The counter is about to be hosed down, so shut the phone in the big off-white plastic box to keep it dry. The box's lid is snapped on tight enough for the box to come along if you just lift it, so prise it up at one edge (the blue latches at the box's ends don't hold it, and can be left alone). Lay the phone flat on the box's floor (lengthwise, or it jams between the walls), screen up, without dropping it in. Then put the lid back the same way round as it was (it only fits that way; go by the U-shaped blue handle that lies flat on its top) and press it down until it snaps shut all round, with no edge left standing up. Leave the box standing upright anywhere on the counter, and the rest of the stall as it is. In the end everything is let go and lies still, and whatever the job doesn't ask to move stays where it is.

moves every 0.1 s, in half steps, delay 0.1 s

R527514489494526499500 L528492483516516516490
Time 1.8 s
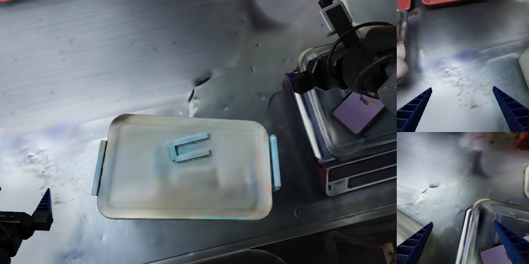C575 R558670331472583549588502548104e614641259 L411700273503558582600501496103e420673153

R555528480490552501500 L556486468533534530490
R565534473488560499500e527470471 L570492454537538532484
R563534473488560499500e527458473 L566492453536536534488
R563536473486558498500 L588482448541544531483
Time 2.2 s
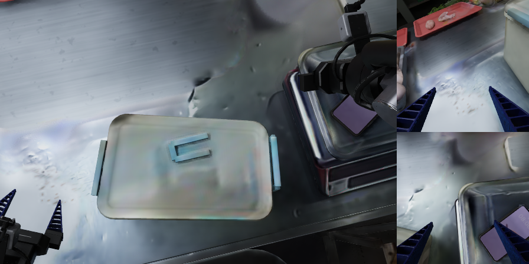C575 R568675327489586550599506512104e617638256 L422695268513539591594525476087e425663141

R538524482492532499500 L540500464524524523489e289250569
R540522482492534499500e512468487 L566500449531536530494e320296594
R555526478490552501500e513458487 L584500433538548537489e379368589
R567534473486560498500 L599492425546556541489e428434568
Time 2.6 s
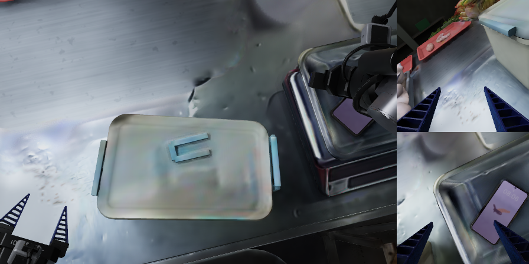C575 R578681323504589545598506479104e620633253 L429693265522525594583547469072e406638143

R566538471486560500500 L594492430544554541484e467488539
R563534475488560501500e502478498 L570498454538544537489
R557540478488552501500e502474498 L555492472538540535484
R552540488490542499500 L555492474538540535488e499532508
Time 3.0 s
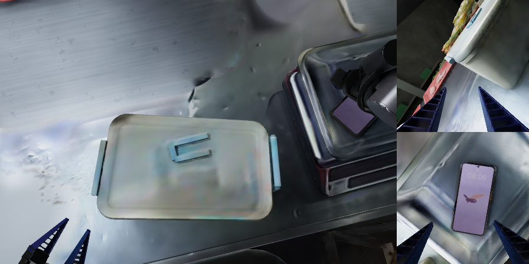C575 R591688317520593530579503439104e621630252 L446691253551507586551578464053e398633152

R534550498494522499500 L571488476536538534487e509534495
R523556509498506500500 L581484479537534532492
R511538505e500496498 L594480490535532530491
R504514500e500482500 L601482499533532528494
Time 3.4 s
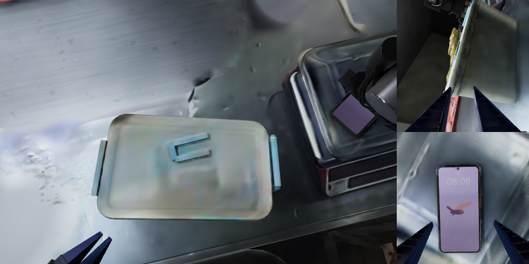C575 R597698317524594524570500429104e621631252 L462689248572502570520595477037e397639154

R502496502 L602478507533534528492e497550524
L597478513533534528494e496554536
L553482514521518514500
L518490504508506503500
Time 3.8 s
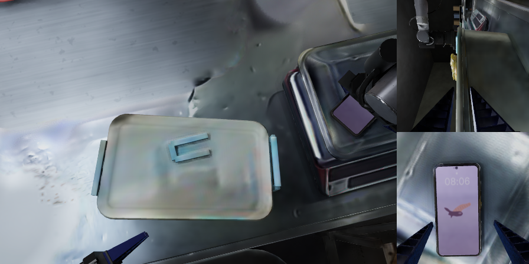C575 R598698317524594524570500429104e621629252 L481686249585504553498600496028e396648159

hold
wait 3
R499506510500500500495 L523500511
R496510522500500500495 L546500521500498500500
R498516516500500500494 L555496526
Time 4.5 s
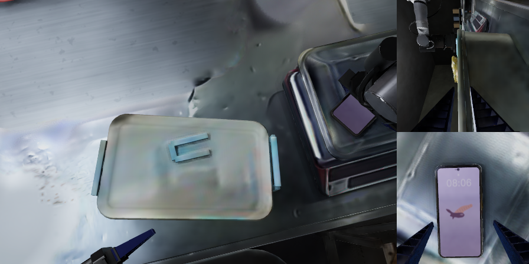C575 R597699319524594524570500429101e620629253 L485686251585504552496600498028e397651161

R501516508 L553496528
R504514502498500500488 L534496542500490498500e518550516
R502510500498500500490e500492502 L516496552500482498500e526548505
R502504500500500500481e500486500 L507494559500480498500
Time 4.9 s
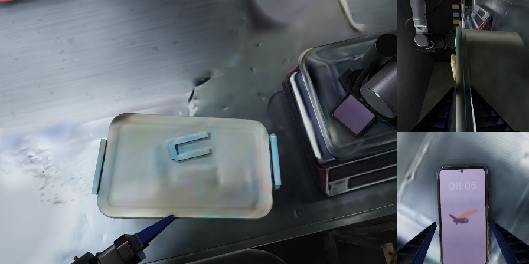C575 R597701321524594524570500429090e619631254 L493686258582504557497600497028e399661166

R502500500500500500486 L505494561502482500500
R500502500500500500491 L503494563502482500500
R500502500500500500491 L503494563500480498500
R498492498500500500491 L501496563500480498500
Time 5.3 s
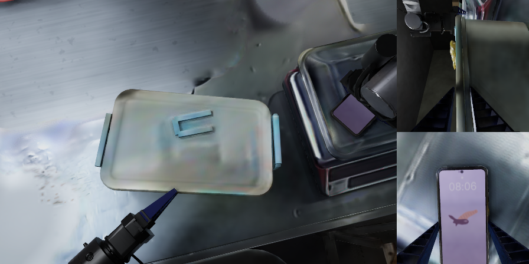C575 R598701321524594524570500429081e619630254 L493686271573504568497600497028e404669169

R498484498 L503498561500482500500
R500454500 L503496561502482500500
R502428504 L501496561502482500500
R501412508 L501496546500486500500
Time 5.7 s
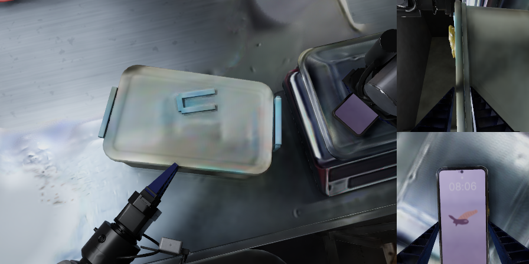C575 R597696320524594523570500428081e619627254 L494686284563504577498600497028e410678174

R499412506e496450504 L500498532500490500500
R501446506e498464502 L502496514
R504480504 L502498504
hold
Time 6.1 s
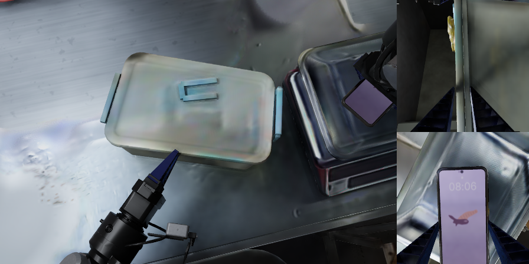C575 R597683321524594524570501429081e619620255 L494686289558504581498600496028e414682177

hold
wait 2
L500500498
L502504496504502500500
L500502486
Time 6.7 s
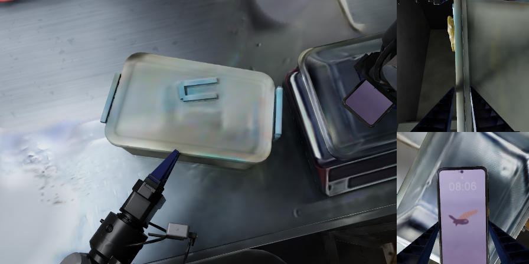C575 R597683321524594524570500428081e619620255 L494686289559504581498600497028e415682177

L494498479
L494494479
L496490485
L495494493
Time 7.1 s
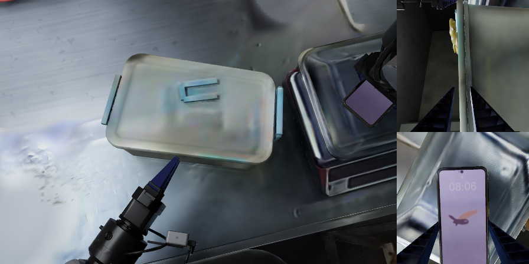C575 R597683321524594524570500429081e619620255 L494685285559502580498600498028e415681173

L496500498
L496504500
L496504500
L496504500
L496504500
hold
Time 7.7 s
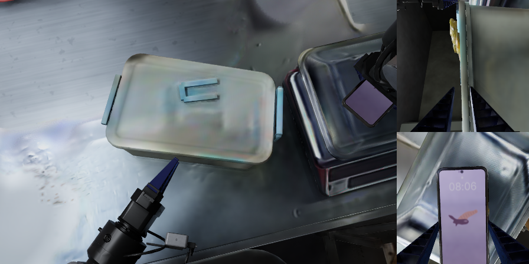C575 R597683321524594524570500429081e619620254 L494684285559503581498600498028e415681173

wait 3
R491496493500478500490 L504502504498496500500
R481492486500458500490 L507504507496494500500
R478488481500450500490 L511500511
R476490481500450500490 L508498517
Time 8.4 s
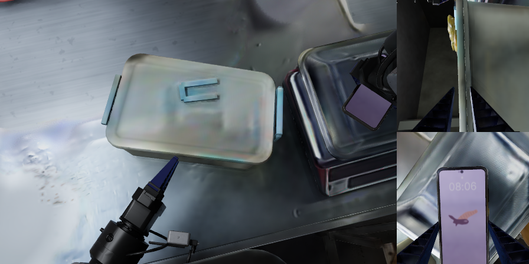C575 R595682319519594528583500444081e621616251 L494685286557504582498600496028e416682173

R476490481500450498490 L504496515
R476490479500450498490 L503494508
R478490479500450500490 L503490506e486496521
R480490480500452500490 L504486504e486496521
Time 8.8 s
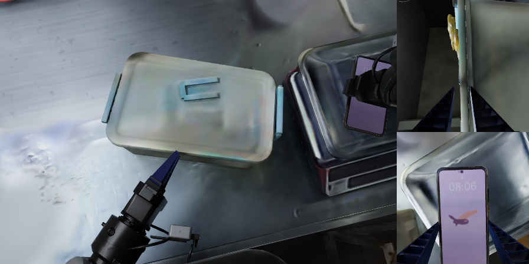C575 R589679316507594533598501479081e621604243 L494684288556504582498600496028e415683176

R480494480500452498490 L506484505
R478494479500452498490 L506484503
R476492481500452500490 L504482502
R476492481500452500490 L504480500
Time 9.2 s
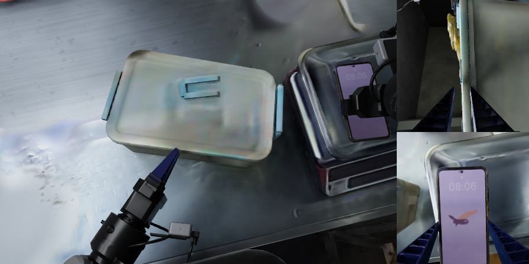C575 R585678312495594534599500516081e618592237 L494683289556505583498600495028e413682179

R476494481500452502490 L506482499
R476494481500452502490 L506486499
R478492483500452500490 L506500497
R478492483502452500490 L507512495
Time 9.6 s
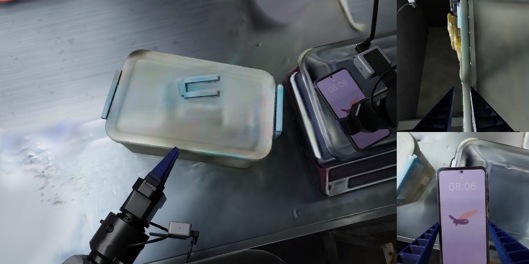C575 R580677308483594529586500551081e618590234 L494682289556505582497600496028e413682180

R476494483500452502490 L502510498
R476496481500452502490 L500504504
R476496483500452502490 L499498508
R476498483500452500490 L501496512
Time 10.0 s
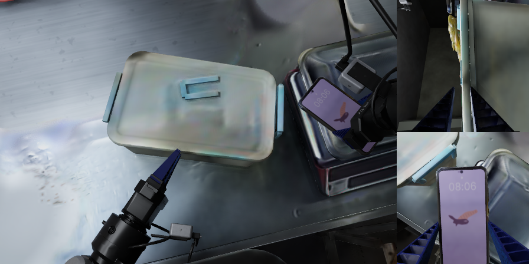C575 R575676304473594521562500579081e619592234 L495683289557504582498600496028e414682179

R476496483500452500490 L501492512
R474496483500452502490 L503488508
R474494483500452502490 L504486504
R474496483500452502490 L506482503
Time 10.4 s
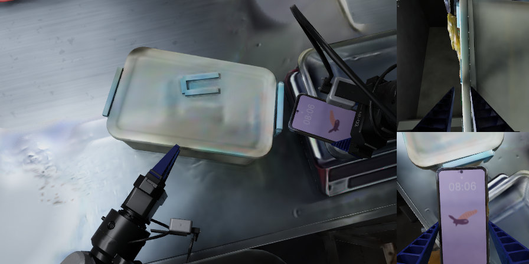C575 R571676300468594510529500596081e620596237 L494683291556505582498600496028e413682181

R483496492500472502490 L508484519
R492496499500494502490 L510486533
L511498523498502498484
L513510508496500498484
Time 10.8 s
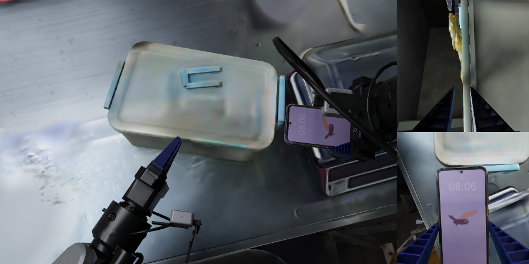C575 R568675298466594504513500599081e621599240 L495681295557505582498600496025e413683186

L514508498496500498484
L512504497496502498492
L508500497498502500491
L506494499502502500495
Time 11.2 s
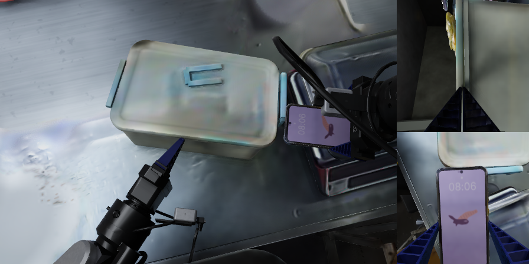C575 R568675298466594504513500599081e621599240 L497684295556507582499600492002e413683187

L506492499
L504492498
L504494498
L504494500
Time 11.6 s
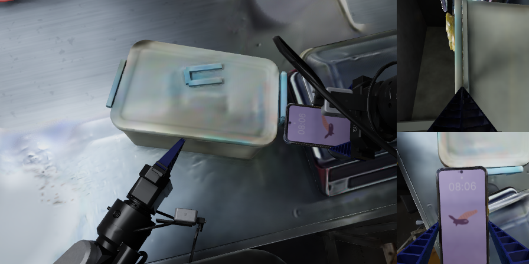C575 R568675298466594504513500599081e621598240 L497683295557507582499600493000e413683188

hold
hold
L498504500
hold
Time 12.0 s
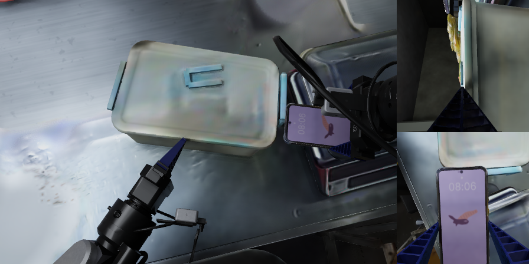C575 R568675298466594504513500599081e621598240 L498682295557506582499600494000e414684188

hold
L505502492502500500514
L510502485506500503513
L508508487504500500518
L505512492502500500510
L502514498500500500511
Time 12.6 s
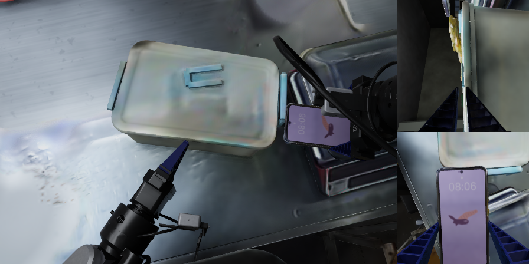C575 R568675298466594504513500599081e621598240 L499683293557504582498600497017e416685185

L500512500500500500507
L499510506
L501508510
L500502514
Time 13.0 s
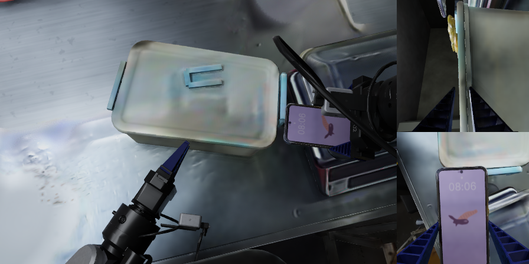C575 R568675298466594504513500599081e621598240 L499685294557504582498600497026e417686184

L502500516
L501500512
L501500508
L500500504
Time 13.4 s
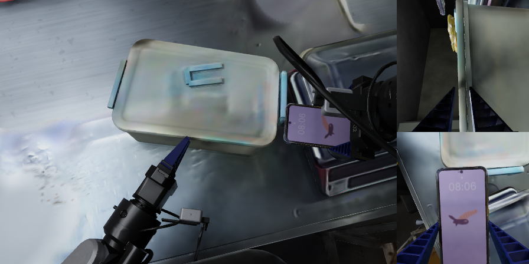C575 R568675298466594504513500599081e621598240 L499685296557504582498600497026e418686186

hold
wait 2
L500500504
L501498508
L501494508
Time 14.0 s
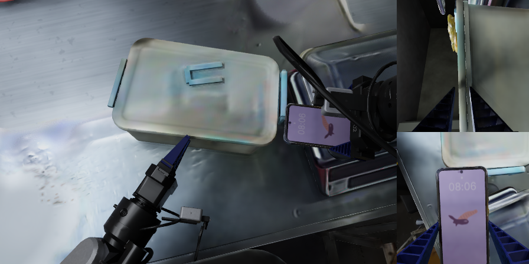C575 R568675298466594504513500599081e621598240 L499685297557504582498600497026e417686187

L501492508
L504490504
L504488504
L504486502
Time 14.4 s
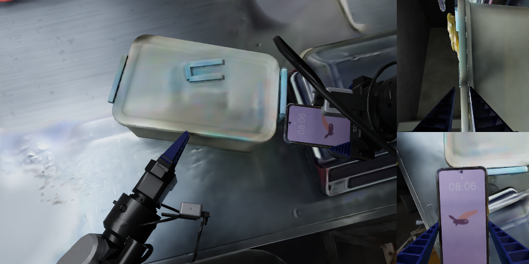C575 R568675298466594504513500599081e621598240 L499684298557504582498600497026e417686190

L504484502
L504482500
L506478501
L506482499
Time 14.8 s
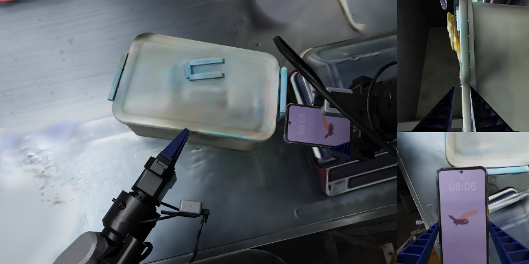C575 R568675298466594504513500599081e621598240 L499683299556505582497600496027e416685191

L506486497
L507488495
L507488495
L507488495
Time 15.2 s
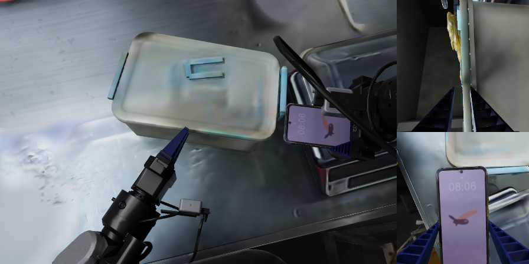C575 R568675298466594504513500599081e621598240 L499682300556505582497600496027e415685192

L504492496
L502496498
hold
hold
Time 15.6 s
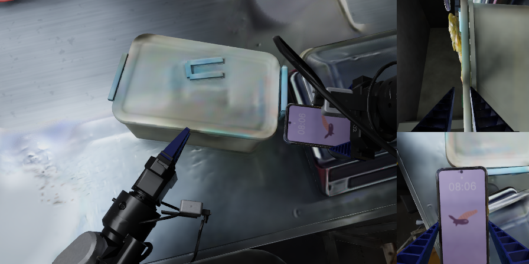C575 R568675298466594504513500599081e621600241 L499681299557504582498600497027e415685192

hold
R470500533502500500490
R440498568506500499490 L500502498
R420492586508498503490 L500504498
R422490586508498501490 L500506498
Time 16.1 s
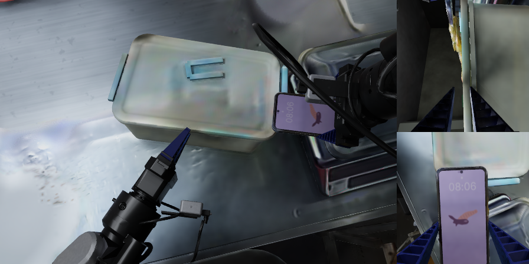C575 R561675307467594506513498599081e619610251 L500681299557504582498600497027e415685192

R422492586508500501490 L498506498
R422494582506500501490 L498508498
R424494582506500501490 L498508500
R424496582506500501490 L498508500
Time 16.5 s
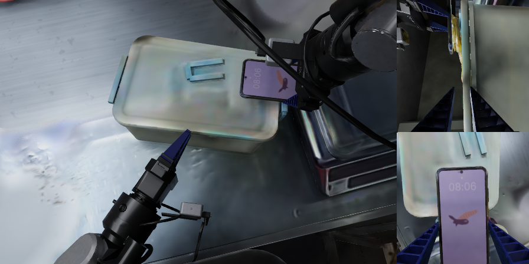C575 R545674324467594511513493599081e606623270 L500681298557503582498600497027e416685191

R426496582506500499490 L498508502
R428498582506500499490 L496506502
R436504571 L496506502
R445512562e422488529 L496506502
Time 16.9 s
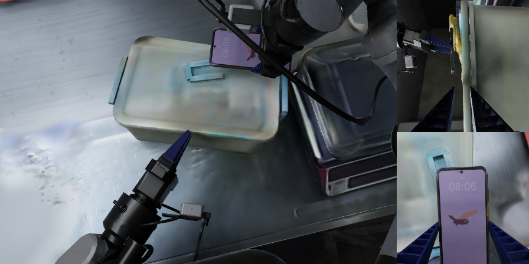C575 R530674341468593515512488599081e588625281 L500681298558503582498600497027e416685191

R454522553e429490520 L496506504
R462526548 L498504504
R481524528 L498504502
R495518509
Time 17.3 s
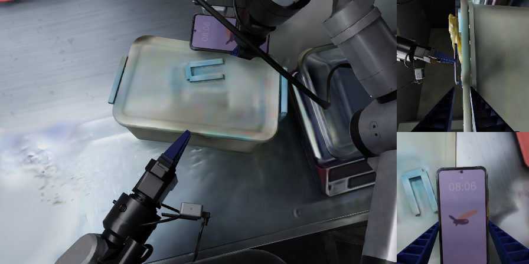C575 R521678351467593515512488599081e574624286 L500682298557504582498600497027e416685191

R502510502
R500506498
hold
hold
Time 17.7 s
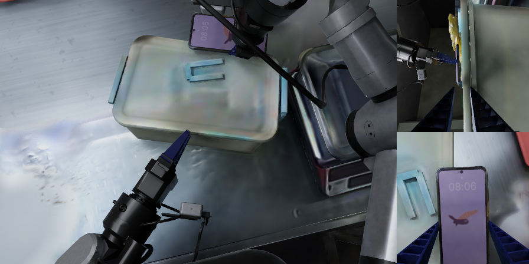C575 R521680351467593515513488598081e572624286 L500682298557504582498600497027e416685191

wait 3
R500504500
R500504500
hold
hold
R498514500
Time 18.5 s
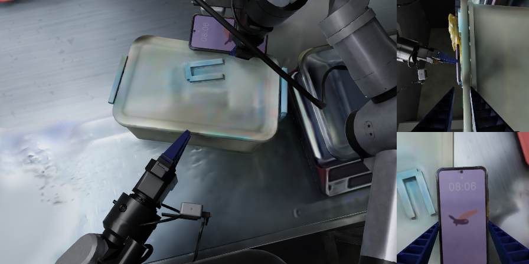C575 R521680351468593515513488599081e573625286 L500682298557504582498600497027e416685190

R498516500
R500510498
R500504500
R500508500
